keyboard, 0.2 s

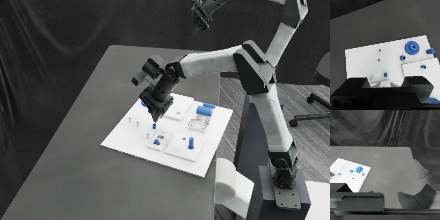R 130 600 1353, -74 67 5, 10 4 99, 74. L -24 763 958, -40 88 27, 55 0 84, 30. Camera 829, 0 61 80, 100 0 0

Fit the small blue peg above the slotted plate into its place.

L> a2 f5 w1 z2
